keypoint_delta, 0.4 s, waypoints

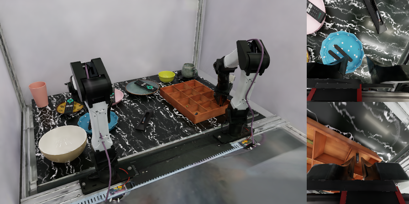R 374 667 1131, 21 92 32, 85 -1 -52, 20. L -230 623 922, 49 70 52, 74 -2 -68, 62. Camera 705, 0 51 86, 100 0 0

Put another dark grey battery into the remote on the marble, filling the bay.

R501515505506497503498498507 L500500500504500497497500503
